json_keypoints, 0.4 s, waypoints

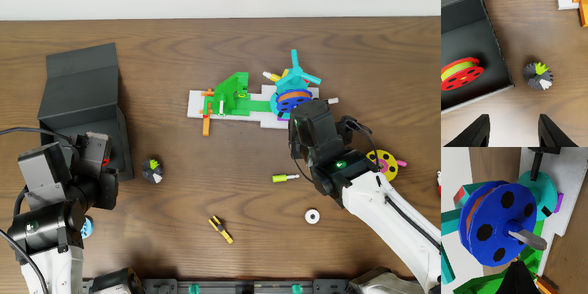R 368 -117 168, 73 7 -67, -67 -5 -74, 0. L 234 277 211, 56 -8 -82, -16 -99 -1, 34. Camera 42 40 915, 33 2 -94, 0 -100 -2
{"right": {"points": [280.1, -124.9, 249.0, 375.1, -116.3, 175.5, 361.6, -117.2, 160.7]}, "left": {"points": [166.4, 287.3, 309.4, 229.9, 250.5, 210.7, 238.4, 303.9, 211.0]}}

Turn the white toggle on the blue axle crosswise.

{"right": {"points": [289.5, -127.2, 243.9, 384.7, -120.7, 170.4, 371.2, -121.4, 155.7]}, "left": {"points": [166.6, 287.2, 309.1, 230.0, 250.5, 210.3, 238.5, 304.0, 210.8]}}
